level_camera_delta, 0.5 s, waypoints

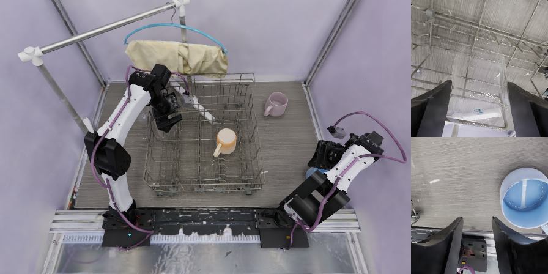R 422 813 344, -18 87 46, 96 25 -9, 42. L -165 758 508, 30 95 9, 28 0 -96, 75. Camera 970, -1 87 50, 100 1 0

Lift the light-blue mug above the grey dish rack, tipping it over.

R531518477511492486501 L498503496497501502480
